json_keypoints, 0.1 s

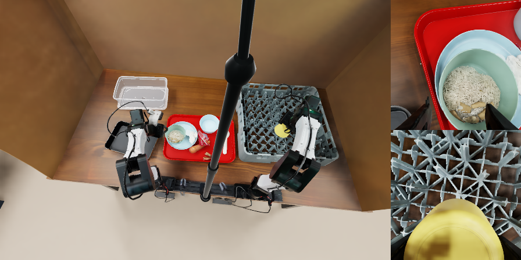R 311 -390 205, 38 -16 -91, -56 -82 -9, 63. L 270 249 126, 54 -40 -74, -28 -92 29, 44. Camera -178 43 992, 47 3 -88, 9 -100 1
{"right": {"points": [265.2, -370.6, 314.5, 333.9, -355.6, 208.8, 287.7, -423.6, 201.3]}, "left": {"points": [205.4, 297.0, 214.6, 261.0, 219.8, 134.8, 278.9, 278.3, 116.3]}}

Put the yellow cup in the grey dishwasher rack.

{"right": {"points": [255.4, -375.3, 282.9, 314.0, -378.3, 173.3, 275.9, -430.6, 173.5]}, "left": {"points": [195.2, 299.1, 208.4, 250.3, 230.5, 120.6, 269.1, 291.2, 108.8]}}
